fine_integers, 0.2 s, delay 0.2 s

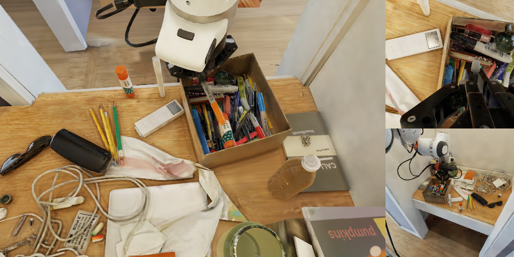R 612 58 169, -19 2 -98, -41 91 10, 9. Camera 928 43 553, -45 0 -89, -1 100 0
61210,5794,16911,6273,-28904,-883,933

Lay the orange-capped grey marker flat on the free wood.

59266,-1480,18162,741,-30059,-427,0
